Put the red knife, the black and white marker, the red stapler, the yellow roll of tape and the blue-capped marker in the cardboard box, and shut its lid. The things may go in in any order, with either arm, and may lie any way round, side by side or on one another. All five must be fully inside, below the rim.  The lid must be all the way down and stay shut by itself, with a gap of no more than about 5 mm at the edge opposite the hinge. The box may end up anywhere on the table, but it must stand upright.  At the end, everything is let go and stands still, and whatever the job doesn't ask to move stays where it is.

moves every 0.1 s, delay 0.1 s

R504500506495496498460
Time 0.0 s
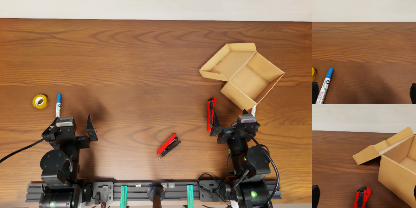C571 R566658300496521598600494506093 L439660295489527596599508510092

R508500511489492496460
R508497516485487494474
R501482519487480494492
R499477522489477493500
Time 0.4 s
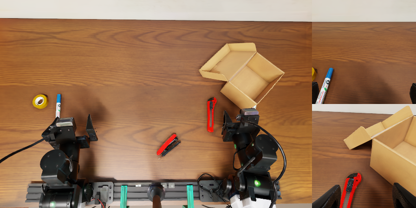C571 R573664303497539592599492507048 L439660295489527596599508510092

R499479522489476492500
R500483522489476492500
R503483523490477491500
R506483525491478491500
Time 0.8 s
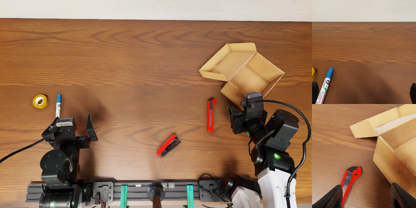C571 R575664309483560578596493527046 L439660295489527596599508510092

R509485525491479491500
R511485526491479491500
R512487526491480490500
R514489527491480490500
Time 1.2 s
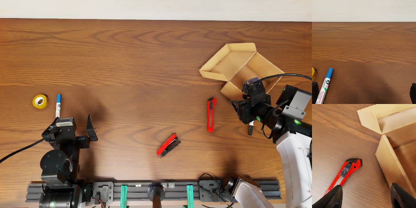C571 R578664314473576560589496546046 L439660295489527596599508510092

R514492526492482490500
R513493521496487491500
R512494518496489492500
R510495515495490493500
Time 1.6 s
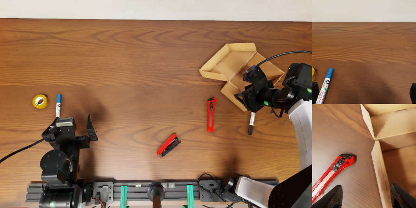C571 R581664320469584544581498559046 L439660295489527596599508510092

R510496517496491494500
R508497515496491495500
R505496513498493496500
R504496513498493496500
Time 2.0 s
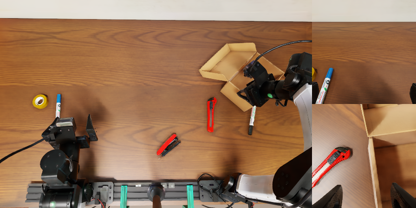C571 R584665323470589535576500565046 L439660295489527596599508510092

R503496512497493496500
R504497514497492496500
R503497512498494496500
R502496510500495497500
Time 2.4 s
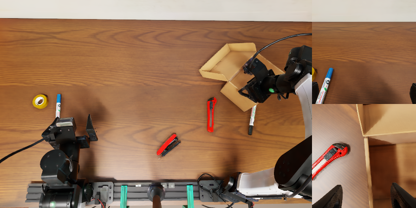C571 R585666325471591529573502568046 L439660295489527596599508510092

R500495508501497498500
R499495507502497499500
R499496507501497499500
R498496507
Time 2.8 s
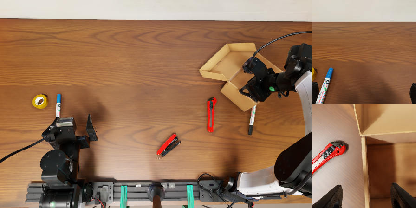C571 R586666325472592528572501569046 L439660295489527596599508510092

R499496505
R499498502
hold
hold
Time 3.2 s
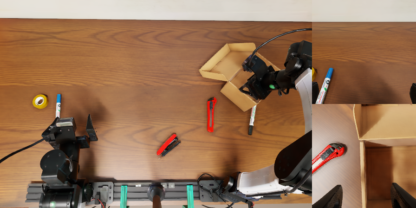C571 R586665327472592528570500571046 L439660295489527596599508510092

hold
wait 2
R496510501500500500490 L493504504493500499460
R493520501500499500490 L486508508486499498460
R493532499499500501495 L482507511482500497473
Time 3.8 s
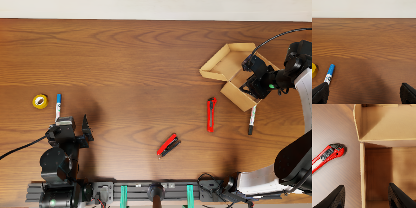C571 R585665328472592529570499572039 L436664295486534593599507512063

R494543492496501502500 L485493514485504497491
R496539491496501502500 L486489517486505497500
R496531490496501502500 L486490519485506498500
R497519492497501501500 L484492519485506498500
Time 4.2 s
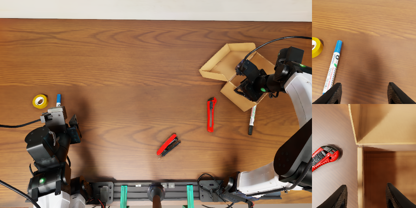C571 R584674328472591529569498573037 L429670298486559579599504514045

R497513493498501501500 L481493519485505499500
R497510493 L480493520485504499500
R497509493498502501500 L478493522485504499500
R497508493497502501463 L476494522484503500500
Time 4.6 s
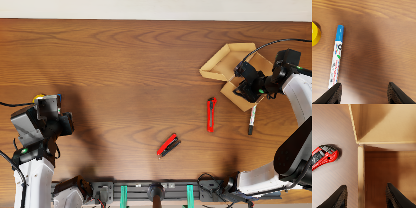C571 R584676328472592529569498573037 L423674301492579561599500512045

R498508493498502501464 L474495522484503500500
R499506494498501501488 L473497522484502501500
R499506494498501501494 L471499521484501501500
R499506494498501501494 L474504518483501502500
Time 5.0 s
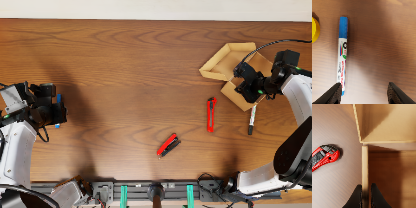C571 R584677328472592528569499572006 L418678305499592539599496511045

R499505495498501501494 L477507516483500502500
R499496495 L482507513486500503500
R499488496 L486504511490501503500
R500486498 L489499509495501504500
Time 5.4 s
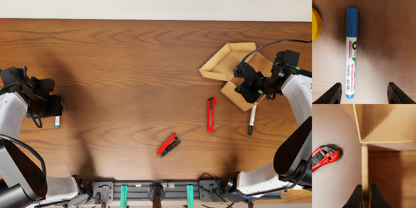C571 R584677328471592528569499572007 L413683307502598518599495513045

R501481500 L491494510499501504500
R502478504 L493492509501501504500
R503476506503500499494 L494492509502501503500
R503475508504500499494 L495493509502501503500
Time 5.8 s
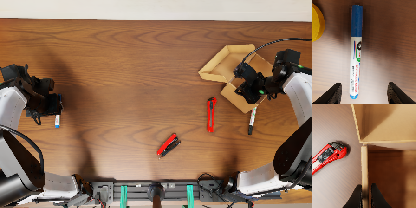C571 R583675325470592524569504572007 L412684307502599514599497513045

R504474510505500499494 L495493509502501503500
R504476510506500498494 L496494507502501502500
R504477510506500498494 L498497504
R503476509506501499494 L499499502
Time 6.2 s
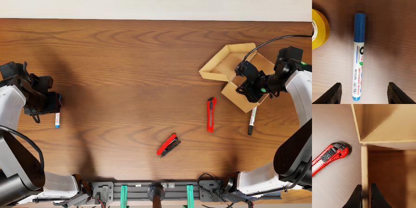C571 R583673325470593523569505572007 L411682309500599515599498513045

R503474510506501499494
R503476510506500499494
R503478509506500498494
R503480508506500498494
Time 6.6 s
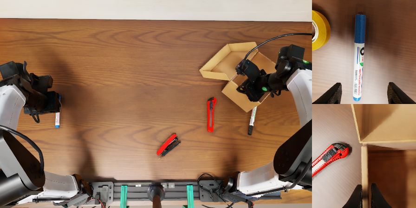C571 R583671326470593523570505572007 L410682310500599515599498512045

R503481508506500499494
R503481508506500499494
R503481508506500499494
R502483506505500499494
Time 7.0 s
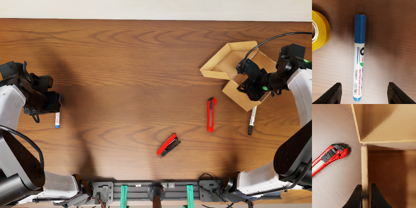C571 R583670327470592524570504572007 L410682310500599515599499512045

R501487504504500499494
R501492502
R500497501
hold
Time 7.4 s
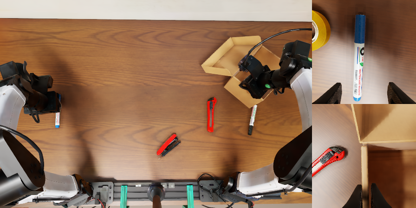C571 R584667328472592527570500572007 L410682310500599515599499512045

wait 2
R487500500500503501494 L497511497500502500500
R474500499500507501494 L494521494500504500500
R461501497499509501494 L495535490498504499500
R456506492497512501494 L499546483495503498500
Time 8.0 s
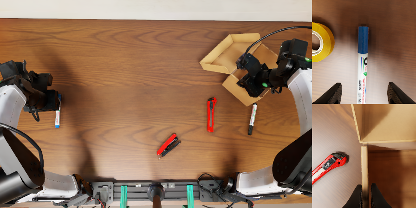C571 R579664329472591531571498571007 L408684313497598520600501509045

R459512490495514500494 L502543483494502497500
R462514489494516500494 L504534484495501497500
R464514490494517499494 L503521486496500497500
R465514490494517499494 L503514485496499497500
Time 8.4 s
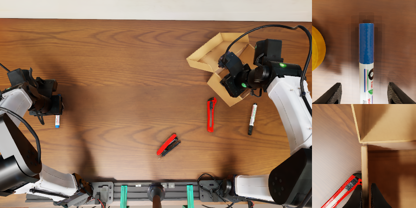C571 R563663329473590534576499565007 L407694312498598518600501506045

R465514491495518498494 L504510486497499498500
R466514491495518498494 L504509486497499498500
R467514492495518498494 L504509486497499497500
R469514493496519497494 L504508487497499498500
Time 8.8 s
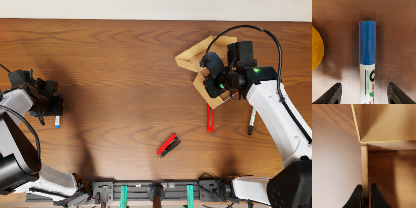C571 R548663327475590535583501556007 L407696311498598517600501506045

R470514494497519497494 L503506490498499498500
R470514495497519496494 L503503494
R471514497497519496494 L502502496499500499460
R470514500498519496494 L502502496499500499460
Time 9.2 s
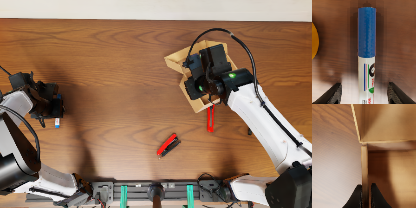C571 R534663325478591536589503546006 L408697309501599516600498506034

R468512504499519496494 L498501496499499501479
R468511505499518496494 L497502496498499502486
R468510505500518495494 L497502496498499502486
R469511504500518495494 L497502496498499502486
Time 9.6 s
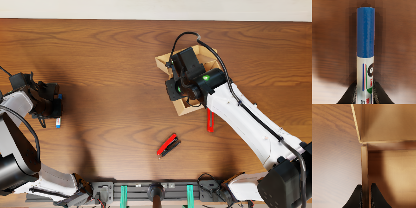C571 R520664324482591537594505535006 L409697310502599517600497506015

R468512503500518494494 L499487496
R468512504500518495494 L502472496498501502490
R470512505501518495494 L509460499499507501490
R473512505501517495494 L513452511503514502490
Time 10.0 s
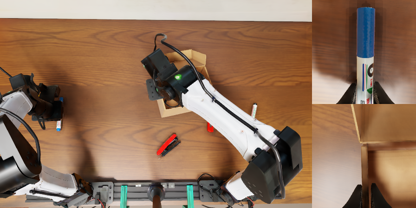C571 R506664323487592537597505523006 L412695304505599510600494506015

R482512505502515494494 L509454521507514503490
R482515506502513494494 L515454522507517502490
R480518505502512494494 L520455518506518501490
R482520505502510494494 L519458518506517500490
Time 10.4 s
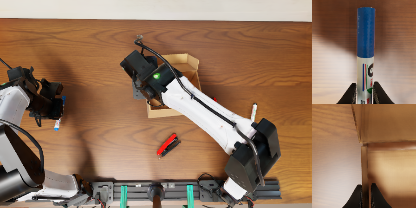C571 R496664323491592538599505512006 L416686304507600506600493493015

R484528503502508494494 L521455520508518499490
R487532504502506493494 L523454518507518498490
R490533504502505493494 L523457518507517498490
R494528505503503494494 L521459519508516499490
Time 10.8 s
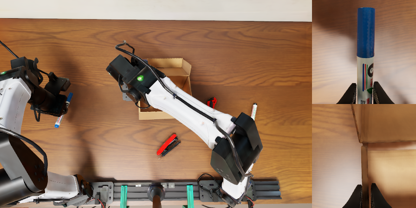C571 R489669322493593537600504507006 L423676305511599502597490476015

R499522506503503495494 L519463516508514499490
R502519506503503494494 L518466515508512498490
R504521504502502493494 L515469514508510498490
R504522504502502493494 L513471514508508498490
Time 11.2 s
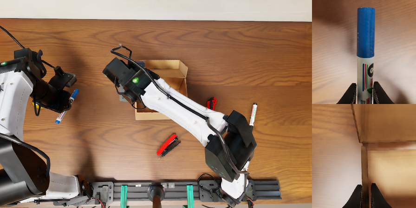C571 R487671323493592538600505505006 L428670306513599500593488464015

R504520503502502493494 L511474513507507499490
R505521503502502493494 L510476512507506499490
R505523502502501493494 L510477512507506499490
R505524502502501493494 L511477511507506499490
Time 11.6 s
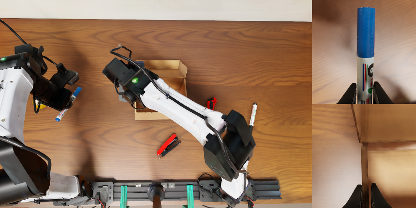C571 R486671323492592538600506505006 L430667307514599500590487459015

R507527500501501492494 L511476511507506499490
R509529499500501491494 L510477511506505498490
R510529498500501490494 L508479511507504499490
R510529498500502490494 L507482512507503499490
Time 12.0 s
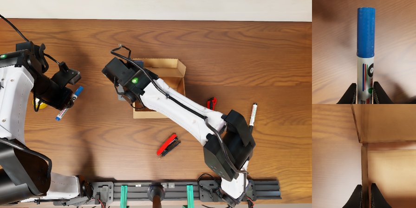C571 R485671324491591540600508505006 L432665307514599499589487456015

R510528498500502490494 L507484510506502499490
R510527498500501491494 L506484510506502499490
R510526499500501491494 L506484510506502499490
R509521499500501492494 L506484510506502499490
